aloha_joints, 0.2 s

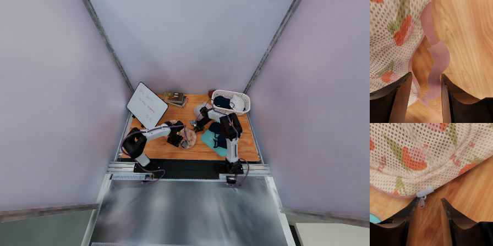R joints 23 121 81 -50 -49 -95, 314 -59 31, -30 69 -66, 89 45 6, 26. L joints -45 92 57 -52 7 71, 196 124 55, -7 -12 -99, -90 44 1, 34. Camera -172 14 967, 51 2 -86, 2 -100 -1
[-0.782, 1.612, 0.999, -0.911, 0.128, 1.242, 0.40, 0.406, 2.112, 1.410, -0.869, -0.852, -1.656, 0.31]

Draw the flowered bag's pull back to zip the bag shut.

[-0.788, 1.589, 1.037, -0.936, 0.135, 1.231, 0.41, 0.391, 2.114, 1.401, -0.934, -0.855, -1.655, 0.31]
